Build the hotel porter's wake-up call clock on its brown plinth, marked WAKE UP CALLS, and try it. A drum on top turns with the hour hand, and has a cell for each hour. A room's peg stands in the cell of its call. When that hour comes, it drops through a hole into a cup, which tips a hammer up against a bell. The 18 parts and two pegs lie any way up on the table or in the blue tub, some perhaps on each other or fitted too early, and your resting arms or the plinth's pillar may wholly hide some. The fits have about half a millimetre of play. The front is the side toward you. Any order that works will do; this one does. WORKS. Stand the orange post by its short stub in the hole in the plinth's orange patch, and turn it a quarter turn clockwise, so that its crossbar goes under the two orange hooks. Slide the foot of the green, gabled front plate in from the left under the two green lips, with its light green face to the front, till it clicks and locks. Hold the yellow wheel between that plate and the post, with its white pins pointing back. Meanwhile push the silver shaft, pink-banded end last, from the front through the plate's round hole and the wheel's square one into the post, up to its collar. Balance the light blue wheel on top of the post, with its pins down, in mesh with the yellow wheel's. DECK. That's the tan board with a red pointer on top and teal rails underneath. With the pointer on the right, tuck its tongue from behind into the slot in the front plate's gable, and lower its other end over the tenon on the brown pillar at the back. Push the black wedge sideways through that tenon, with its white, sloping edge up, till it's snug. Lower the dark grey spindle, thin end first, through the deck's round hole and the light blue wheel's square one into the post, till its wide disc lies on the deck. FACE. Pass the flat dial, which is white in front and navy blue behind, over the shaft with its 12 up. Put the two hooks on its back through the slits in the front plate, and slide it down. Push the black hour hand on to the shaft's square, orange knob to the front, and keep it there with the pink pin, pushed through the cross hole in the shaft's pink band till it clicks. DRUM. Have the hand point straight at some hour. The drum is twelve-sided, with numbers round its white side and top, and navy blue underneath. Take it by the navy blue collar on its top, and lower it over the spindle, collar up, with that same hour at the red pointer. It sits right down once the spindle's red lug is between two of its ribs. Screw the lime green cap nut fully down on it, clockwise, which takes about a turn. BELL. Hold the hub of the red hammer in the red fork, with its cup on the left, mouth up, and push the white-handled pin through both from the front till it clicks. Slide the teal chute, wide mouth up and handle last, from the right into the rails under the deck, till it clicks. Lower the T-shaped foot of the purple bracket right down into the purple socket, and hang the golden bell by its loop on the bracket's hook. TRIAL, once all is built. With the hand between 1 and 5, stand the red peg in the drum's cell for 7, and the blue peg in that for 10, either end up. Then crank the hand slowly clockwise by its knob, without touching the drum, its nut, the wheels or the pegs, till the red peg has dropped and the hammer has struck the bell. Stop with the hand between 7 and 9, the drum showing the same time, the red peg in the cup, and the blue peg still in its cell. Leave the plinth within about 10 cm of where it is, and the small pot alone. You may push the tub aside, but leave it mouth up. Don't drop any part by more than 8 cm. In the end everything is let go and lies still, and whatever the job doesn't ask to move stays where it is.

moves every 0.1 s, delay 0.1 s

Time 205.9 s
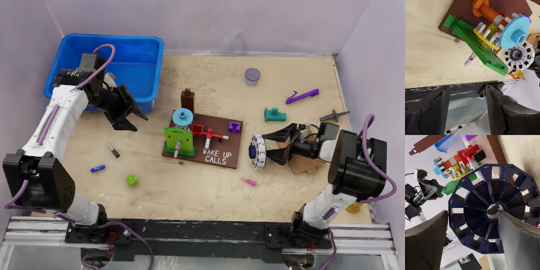C562 R554721359417532545509588454060 L457689364551584517572447546044

R511493504509500495500
R514491506513500491500
R517487509517500488500
R522487511520501483500
R526488512522501479500
